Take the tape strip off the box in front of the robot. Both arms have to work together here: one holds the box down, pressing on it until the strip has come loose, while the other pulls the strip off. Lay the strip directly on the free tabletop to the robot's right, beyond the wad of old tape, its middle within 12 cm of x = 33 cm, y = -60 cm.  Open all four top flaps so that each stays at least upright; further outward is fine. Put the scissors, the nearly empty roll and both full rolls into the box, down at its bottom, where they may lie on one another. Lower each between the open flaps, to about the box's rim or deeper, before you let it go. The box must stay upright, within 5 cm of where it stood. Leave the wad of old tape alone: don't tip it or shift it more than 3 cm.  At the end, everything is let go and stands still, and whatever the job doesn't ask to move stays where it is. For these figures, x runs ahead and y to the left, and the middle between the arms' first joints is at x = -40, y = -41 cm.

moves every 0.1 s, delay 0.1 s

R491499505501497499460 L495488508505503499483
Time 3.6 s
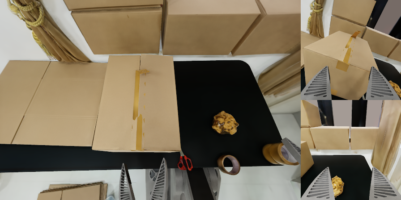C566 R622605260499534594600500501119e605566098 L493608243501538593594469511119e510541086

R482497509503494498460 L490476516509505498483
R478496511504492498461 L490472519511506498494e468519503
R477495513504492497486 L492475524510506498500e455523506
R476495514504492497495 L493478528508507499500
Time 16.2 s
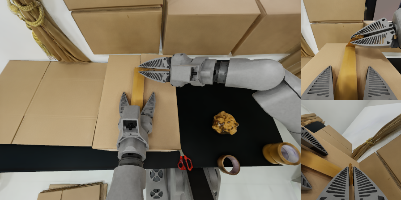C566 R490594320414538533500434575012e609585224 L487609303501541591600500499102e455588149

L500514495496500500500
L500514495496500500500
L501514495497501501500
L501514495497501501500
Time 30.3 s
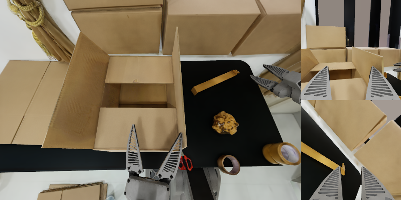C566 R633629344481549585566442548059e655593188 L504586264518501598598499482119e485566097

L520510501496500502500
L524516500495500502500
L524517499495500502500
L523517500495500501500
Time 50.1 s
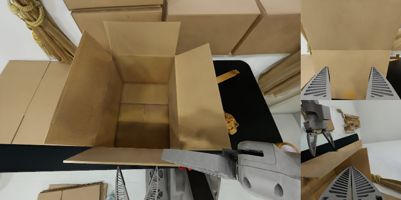C566 R507568248420557518447419524000e649559234 L487624238500515599600500500120e493557091

hold
R500499498
R500499498
R500499498
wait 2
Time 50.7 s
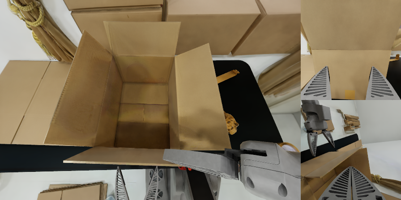C566 R508568248420557518447418524000e651559232 L487624238500515599600500500120e493557091

hold
R512498507495506502500
R525496515490512504500
R532499520488514505500
R533501519488514505500
R534504518488515504540
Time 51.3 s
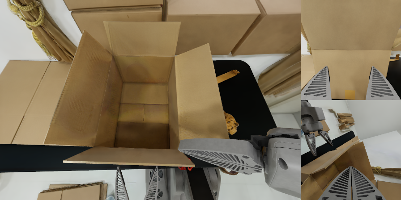C566 R518565254419554523459420543000e657561226 L487624238500515599600500500120e493557091

R534505517488515504540
R534505515488514505540e518512472
R535507514488514505540e517514470
R535511511488514505540
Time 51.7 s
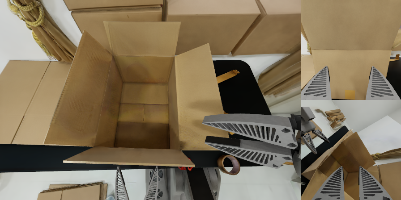C566 R530564259420552530473425560053e665564218 L487624238500515599600500500120e493557091

R535511510488514505540
R535514507488513505540
R535514506488513505529
R535517503488512504513
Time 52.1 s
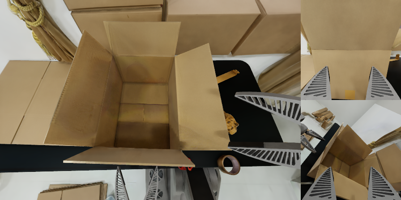C566 R546565264423550538494434575116e671568204 L487624238500515599600500500120e493557091

R535517502488512504500
R534519499488512505500
R533519498489511505500
R532521495489511505500
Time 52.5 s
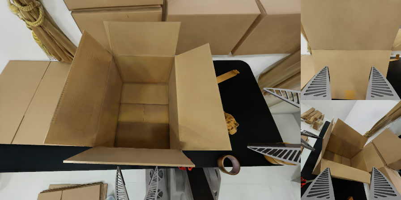C566 R560568265426551545511444582119e672575190 L487624238500515599600500500120e493557091

R533519496489511505500
R533519495490511504500
R534518495491511504500
R533518493491510504500e497509463
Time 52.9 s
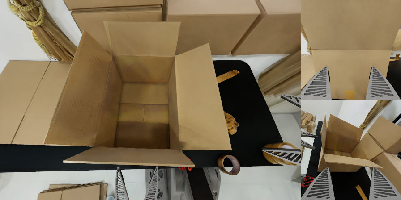C566 R574574264430552549527455585119e671581177 L487624238500515599600500500120e493557091

R533519493491510504500e497506463
R532520492491509503500
R532519491492509503500
R533518492493510503500
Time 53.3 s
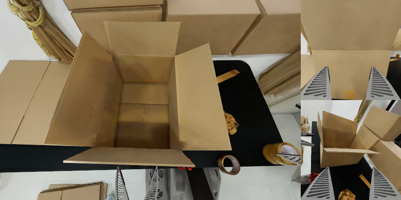C566 R587579261435554553540465585119e669583163 L487624238500515599600500500120e493557091

R532519491492510503500
R532519490492509503500e496496464
R533518490493509503500e497493463
R531519489493508503500
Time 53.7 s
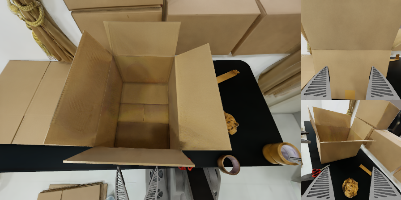C566 R600585258440557556552474582119e666584150 L487624238500515599600500500120e493557091

R531519489493508503500
R532518490493509502500
R532518490493509501500e497489471
R533520490493508501500e498486471
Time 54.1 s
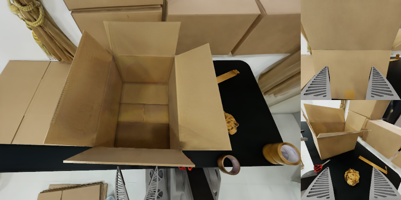C566 R612591254445560558562483577119e664582138 L487624238500515599600500500120e493557091

R531521488493507501500
R530520489494508501500
R531521490494508501500
R531522490494507501500e498486479
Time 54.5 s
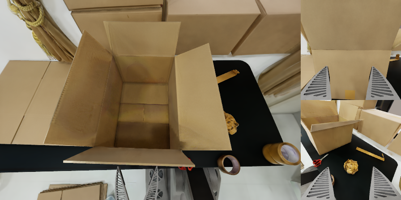C566 R624599250450565557569490572119e663577130 L487624238500515599600500500120e493557091

R531522490494507500500e501483481
R529524489493506500500
R528524490494506499500
R528525491494506498500
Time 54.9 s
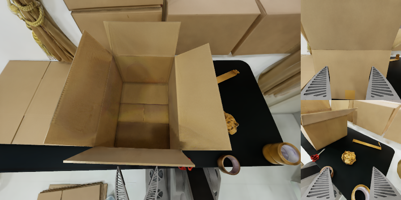C566 R636608246455569556575495566119e662573124 L487624238500515599600500500120e493557091

R526527491494505499500
R526529492494504499500
R525529493493504498500e507488497
R523530494493503497500e509488500
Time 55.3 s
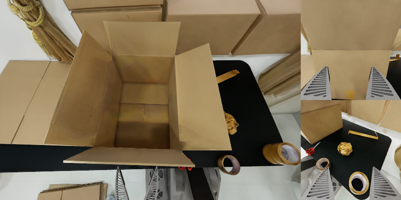C566 R646618244460575553579499561119e663571122 L487624238500515599600500500120e493557091

R520532493493502497500
R519530495494502497500
R515525497495501497500
R512520498497501497500
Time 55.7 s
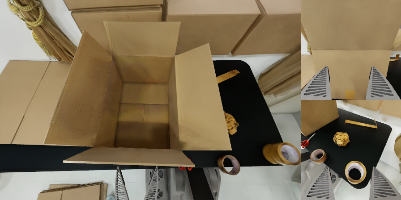C566 R652629242464580547581501559119e666568123 L487624238500515599600500500120e493557091

R508512499
R506511499498500499500
R507513499497500499500
R506512500
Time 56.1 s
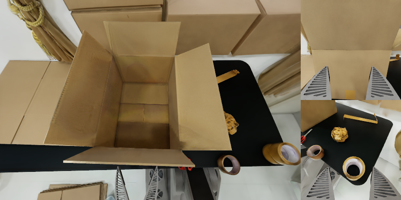C566 R655634241466582545581501559119e667568124 L487624238500515599600500500120e493557091

R506509500499500498500
R505507501
R504507500499500499500
R504507500
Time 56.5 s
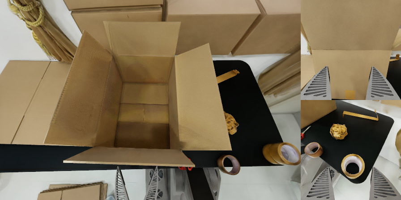C566 R656637241467583544581501559119e668567125 L487624238500515599600500500120e493557091

R505507500499501499500
R505507501499501498500
R504505501
R503503500
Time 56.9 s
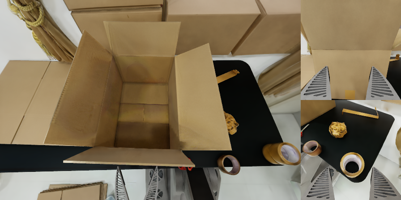C566 R657638242468584543581501559119e668567126 L487624238500515599600500500120e493557091

R502502500
R502502500
hold
hold
